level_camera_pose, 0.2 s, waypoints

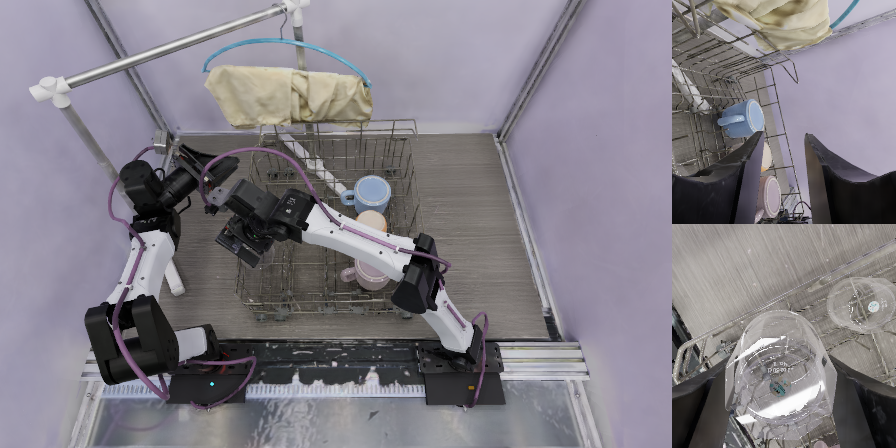R -197 754 382, -57 78 26, 42 0 91, 72. L -244 650 534, 61 1 79, 32 -92 -23, 35. Camera 970, -1 87 50, 100 1 0
R451688346443578526542500591072 L439663383561501579532408477035

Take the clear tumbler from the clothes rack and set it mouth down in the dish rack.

R452693344445580525542500591055 L439663383561501580532408477036
